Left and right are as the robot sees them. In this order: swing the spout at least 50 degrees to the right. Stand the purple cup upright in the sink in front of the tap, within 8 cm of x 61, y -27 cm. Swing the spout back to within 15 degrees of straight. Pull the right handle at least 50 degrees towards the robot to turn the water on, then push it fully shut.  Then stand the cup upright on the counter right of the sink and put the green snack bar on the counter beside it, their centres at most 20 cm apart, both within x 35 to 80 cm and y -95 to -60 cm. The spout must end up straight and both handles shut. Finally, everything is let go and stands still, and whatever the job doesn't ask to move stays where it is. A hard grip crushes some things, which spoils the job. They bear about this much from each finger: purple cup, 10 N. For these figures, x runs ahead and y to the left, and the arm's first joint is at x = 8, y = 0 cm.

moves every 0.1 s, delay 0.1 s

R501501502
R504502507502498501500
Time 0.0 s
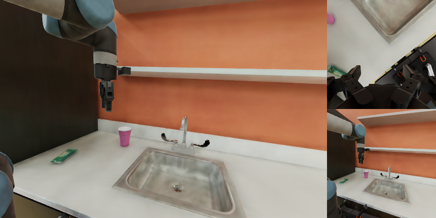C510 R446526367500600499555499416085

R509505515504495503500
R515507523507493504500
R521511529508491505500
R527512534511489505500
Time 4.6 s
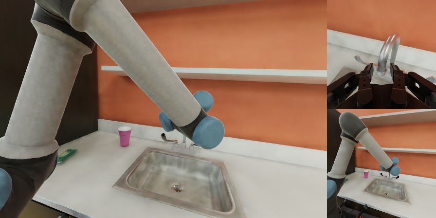C510 R530553419495557582600500506035

R502504509
R504501505
R509499502
R513499500
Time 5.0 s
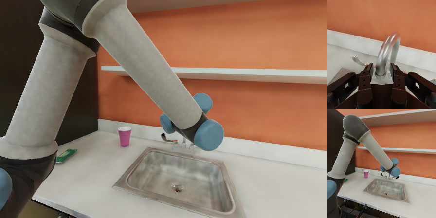C510 R531555421494557582600500507035

R516499499
R517499499
R518499498
R518499498
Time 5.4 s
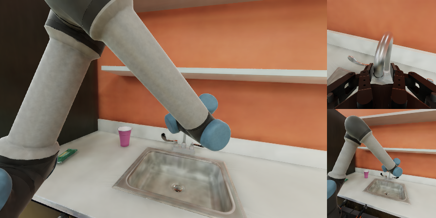C510 R537555420494557582600500507036

R514499498
R513498500
R515498501
R518498502
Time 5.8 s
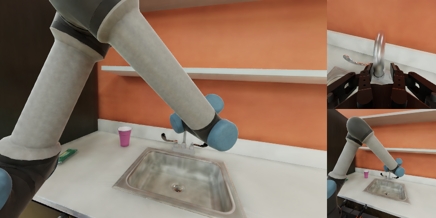C510 R542555419494557582600500507036

R515499502
R515499503
R515499504
R518499505
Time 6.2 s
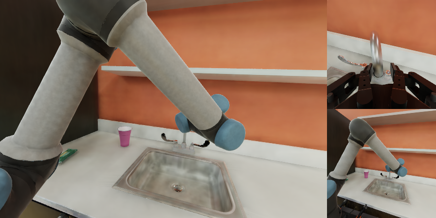C510 R547555420494557582600500507036

R514499505
R514499506
R514499507
R512499507
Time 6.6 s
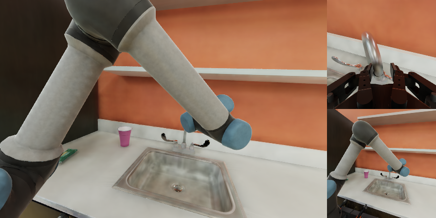C510 R552555422495557582600500507036

R508499506
R506499505
R501497501
R497495496
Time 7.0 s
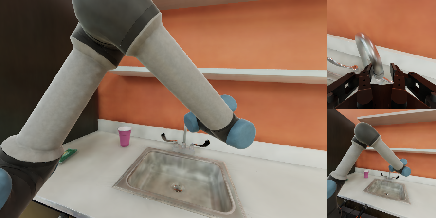C510 R554555423494557582600500507036

R493492492
R494490491
R496488489
R499488488
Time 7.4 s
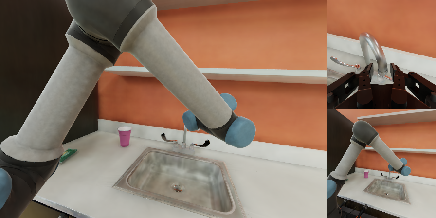C510 R552553420494557582600500507036

R500487487
R500487488
R500489491
R500492496
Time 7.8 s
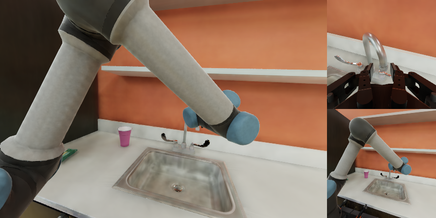C510 R552550416494557582600500507036

R497492494500500500540
R494490491500500500540
R492488488500500499540
R492488489500500499536
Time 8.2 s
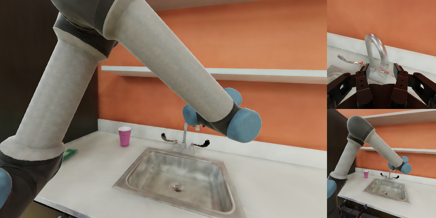C510 R551548413494557582600501507060

R492488489500500499524
R492489490500500500513
R493490491
R494491492
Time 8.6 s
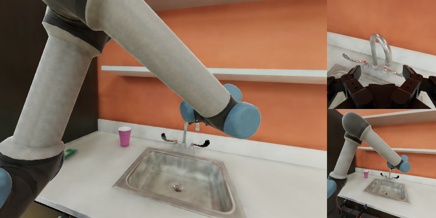C510 R548546410494557582600501507085

R495491492
R495492493
R495492494
R495493495
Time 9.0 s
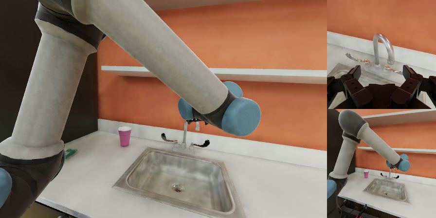C510 R547544407494557582600501507085

R496493495
R496494495
R497494496
R497494497
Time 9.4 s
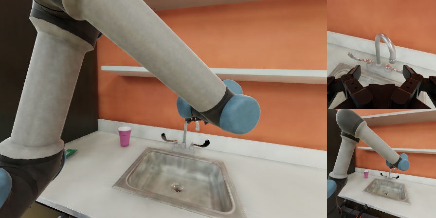C510 R545543406494557582600501507085

R497494497
R497494497
R497494497
R498495497
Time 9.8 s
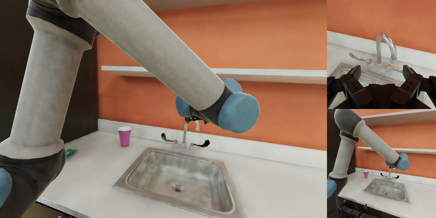C510 R545542405494557582600501507085

R498495497
R499495498
R498495499
R498495499
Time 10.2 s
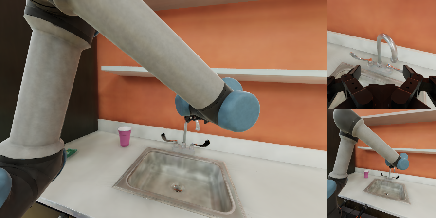C510 R544542404494557582600501507085

R498495498
R498495497
R498495497
R498495498
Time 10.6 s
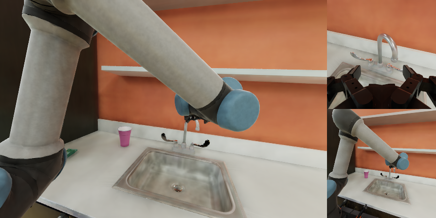C510 R544542403494557582600501507085

R498495498
R498495498
R498495498
R499496499
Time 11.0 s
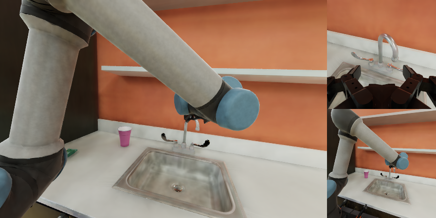C510 R543541403494557582600501507085

R499497500
R499497500
R499497500
R500498500
hold
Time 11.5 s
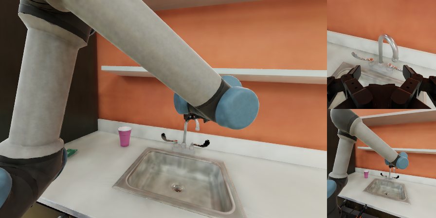C510 R543540402494557582600501507085

hold
R489503510500497500500
R459514533502489500500
R415529562503479500500
R372543579505470501500
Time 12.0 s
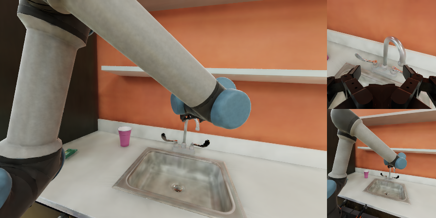C510 R530544413485556582598500518085

R405531554503478501500
R390533548503476502500
R372536542503473503500
R387532536503477503500
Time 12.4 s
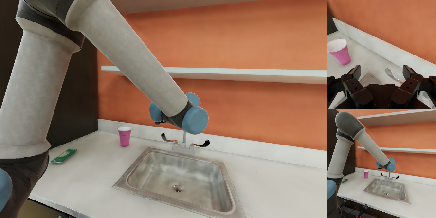C510 R487557434458552574587500550085

R398527521503480503500
R408524512503482502500
R405525510503481502500
R456513503501491501500
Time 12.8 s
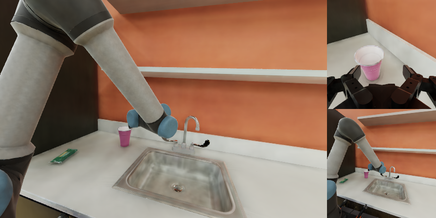C510 R452565440439547564572499569085

R488506500
R498503500
R498503500
R498503500
R499503500
R499502500
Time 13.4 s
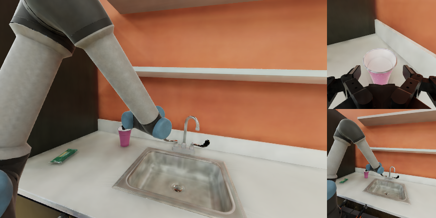C510 R449566440438547563571500571085

hold
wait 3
R499506501
R497512502
R496516502
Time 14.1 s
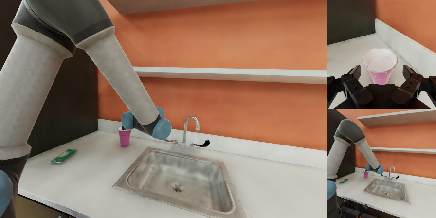C510 R448568441438547562571500571085

R495516502
R496516502
R496516502
R496516502
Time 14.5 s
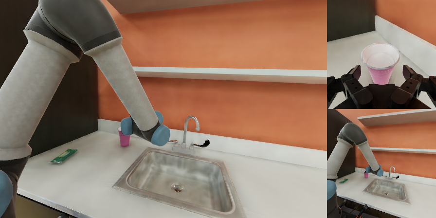C510 R447574442438547562571500571085

R496516502
R495516502
R495516502
R495515502
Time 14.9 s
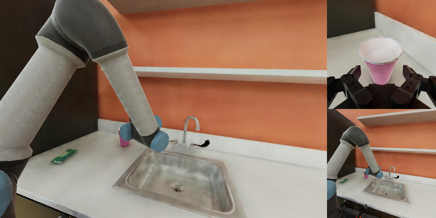C510 R445580443438547562571500571085

R494513504
R492512506
R494508505
R494507507
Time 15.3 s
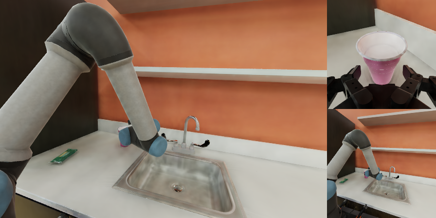C510 R443584444438547562571500571085

R493506508
R492507509
R494504507
R495502506
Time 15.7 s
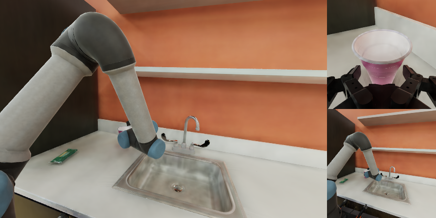C510 R441586447437547562571500571085

R495501505
R496501505
R498500503500500500491
R500499502500500500491
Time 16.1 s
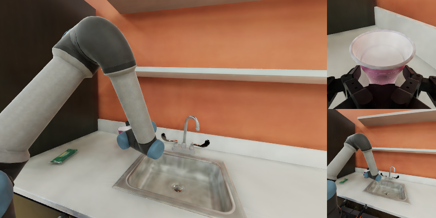C510 R439587448437547562571500571085

R501499501500500500491
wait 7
R500496500
R500492500
R500489500
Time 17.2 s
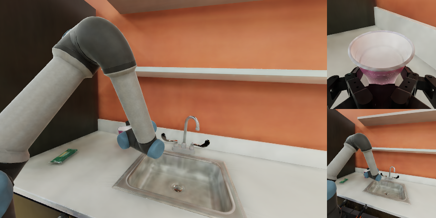C510 R439586448437547562571501571076

R500488500
R500488500
R500488500
R500486500
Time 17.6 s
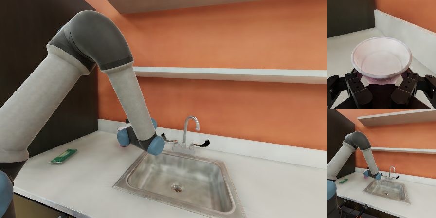C510 R439582448437547562571501571076

R500483500
R500481500
R500481500
R500481500
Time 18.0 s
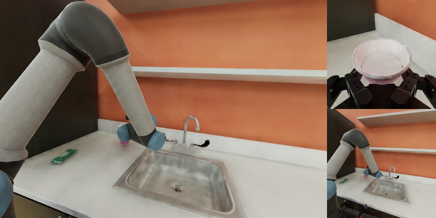C510 R439577448437547562571501571076

R501485500
R501491501
R501496501
R501498501
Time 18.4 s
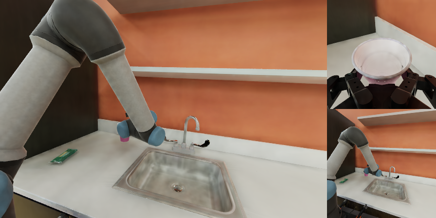C510 R439573448437547562571501571076

R500498500
hold
hold
hold
hold
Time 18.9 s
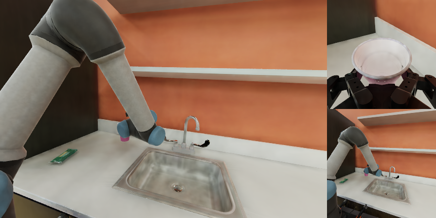C510 R439573449437547562571500571076

R506500498
R523501492500503499500
R547502483499505499500
R569502472499507499500
R582502462499508499500
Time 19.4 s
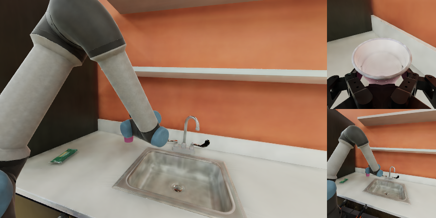C510 R453574443441548565574501567076

R587501452500509499500
R585499443500509500500
R577498438500509500500
R566496439501509501500
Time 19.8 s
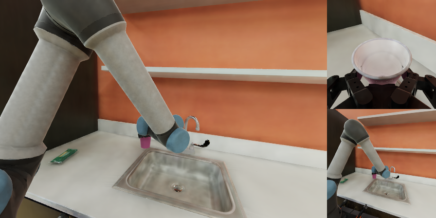C510 R483573424449549571581500559076

R552496445501508501500
R537496456502506501500
R522498471501504501500
R509499487
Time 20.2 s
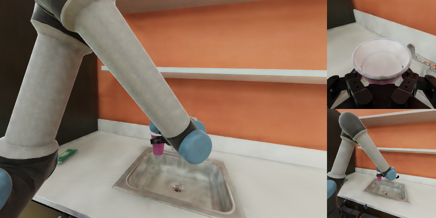C510 R498572407454547576585500552076

R502500496
hold
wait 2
R510509498
R532531494500504500500
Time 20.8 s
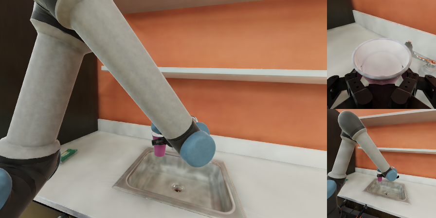C510 R499572406454547576586500551076

R558560487500507500500
R570581480500509500500
R564583478500508500500
R542563482500506500500
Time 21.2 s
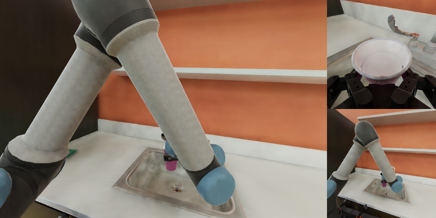C510 R521596400462547580590500543076

R519532490500503501500
R505510497
R501502500
R501502500
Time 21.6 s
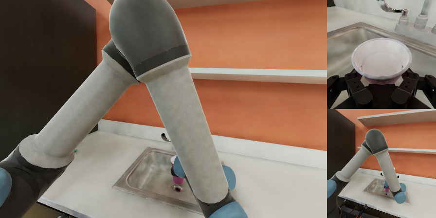C510 R526604398464547581591500541076

R500502500
R500502500
R500502500
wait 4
R500506500
R500512500
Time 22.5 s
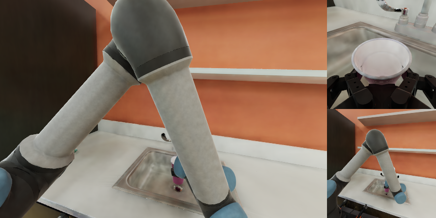C510 R526605398464547581591500541076

R500513500
R500511500
R501509500
R500510500
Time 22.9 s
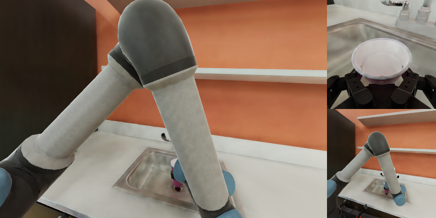C510 R526609398464547581591500541076

R500510500
R500510500
R500509500
R500505500500500500509
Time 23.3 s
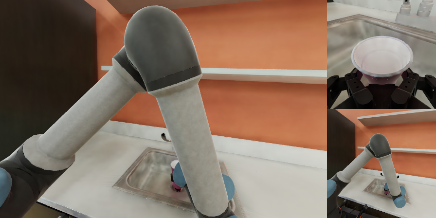C510 R526613398464547581591500541076

R500502500500500500509
R500500500500500500509
hold
hold
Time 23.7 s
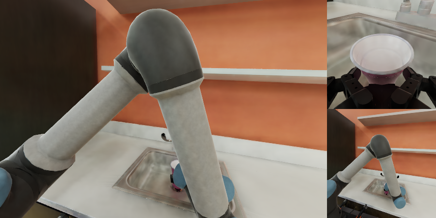C510 R526613398464547581591500541085

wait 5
R502499494
R504497489
R506495485
R506494489
R506492489
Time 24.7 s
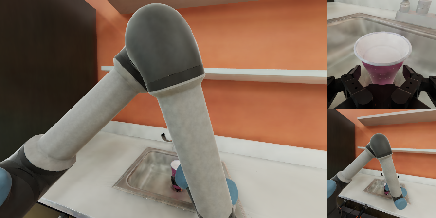C510 R527613394463546581591501541085

R506490489
R507488487
R507488487
R506491491
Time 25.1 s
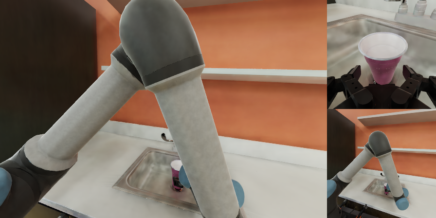C510 R529610389463546581591501541085

R505489492
R505487493
R505486493
R505485495
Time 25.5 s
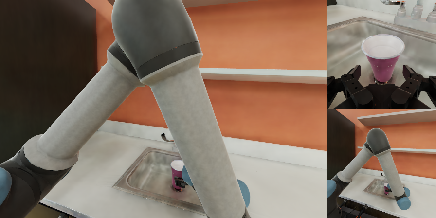C510 R530607387463546581591501541085

R504483496
R504481495
R504481495
R504482496
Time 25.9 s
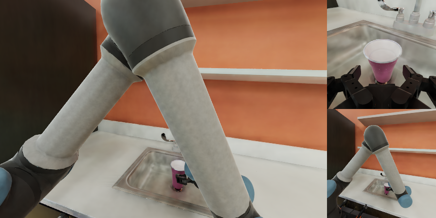C510 R531601385463546581591501541085

R503487498
R502493499
R501497499
R501497499
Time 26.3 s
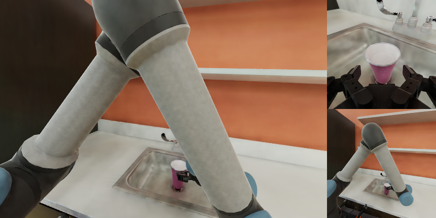C510 R531599385463546581591501541085

R501498500
hold
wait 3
R504496503499501499500
R515483510497502499500
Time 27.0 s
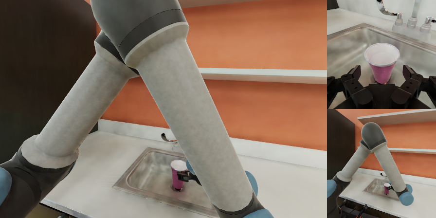C510 R532598385464547581591500541085

R529465520495503499500
R539444530494505498500
R542428538494507498500
R540415543494508498500
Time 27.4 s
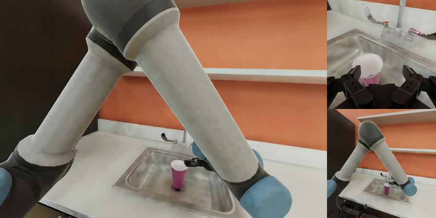C510 R544581393470553579594501535085

R533411545495508498500
R523414542497507498500
R514427534499506498500
R507451522500504499500
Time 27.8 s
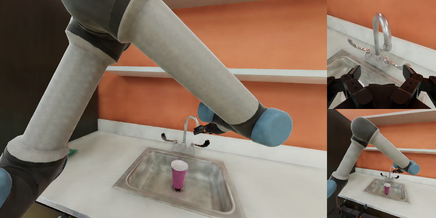C510 R555550408479557579597500526085

R502477511
R499494504
R499499502
hold
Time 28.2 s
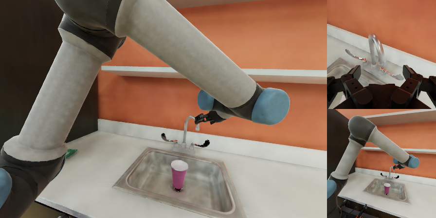C510 R555544410480557580597500524085

hold
R499500501
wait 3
R498504506500500500460
R498507510500500500460
R497510514500500500460
R497512513499500501467
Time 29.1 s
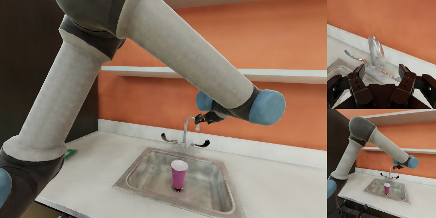C510 R555545413481557580597499524054

R497513514499500501482
R497514513500500501492
R497513513
R497513513
